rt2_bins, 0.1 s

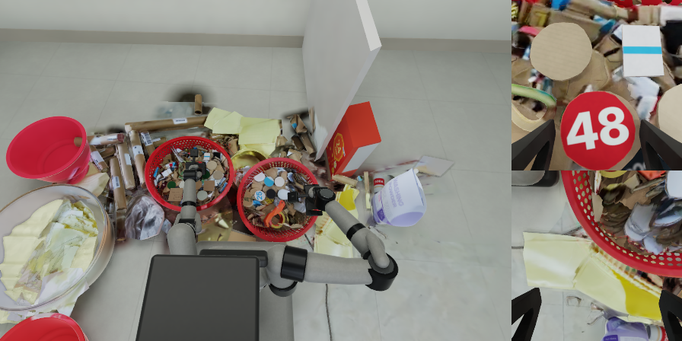R 295 -304 408, 1 0 -100, 100 1 1, 89. L 621 259 171, 66 -1 -75, -1 -100 0, 62. Camera -131 -49 1504, 48 -1 -88, 0 -100 2

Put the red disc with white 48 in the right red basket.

0 128 128 128 128 128 128 2 128 128 128 128 128 128 135
